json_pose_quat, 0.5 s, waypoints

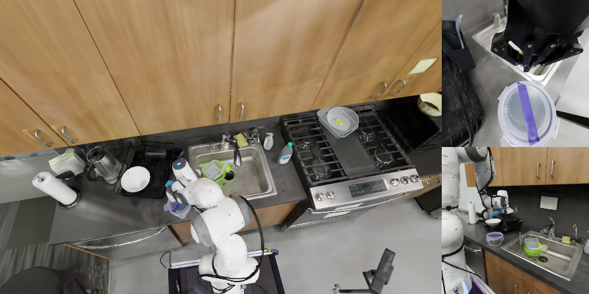R 488 151 252, 2 -2 -100, -76 -65 0, 3. Camera -89 51 1576, 54 -9 -84, -17 -99 0
{"arm": {"position": [0.488, 0.151, 0.252], "rotation": [0.006, 0.908, -0.418, 0.015], "gripper": 0.003}}

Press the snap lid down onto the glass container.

{"arm": {"position": [0.475, 0.142, 0.356], "rotation": [0.004, 0.907, -0.421, 0.017], "gripper": 0.070}}
